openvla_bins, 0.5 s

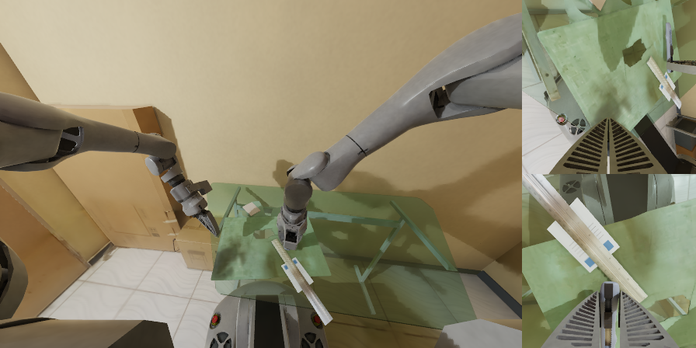R 111 279 613, 4 76 65, -97 -12 19, 28. L -181 236 611, 51 83 20, 74 -31 -60, 0. Base. Camera 602, 0 -86 -51

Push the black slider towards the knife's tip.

83 136 116 127 116 119 37 127 130 127 126 127 128 0 128 128 128
